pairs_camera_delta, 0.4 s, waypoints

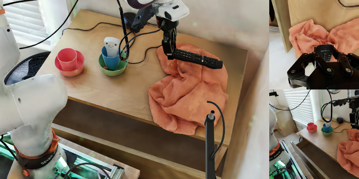R 134 -133 1205, 17 75 64, 24 -66 71, 52. Camera 1059, 0 -59 -80

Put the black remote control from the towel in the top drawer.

position x=+5 y=+125 z=-88 rotation rx=-4.0 ry=+13.3 rz=+11.7 grip=-40
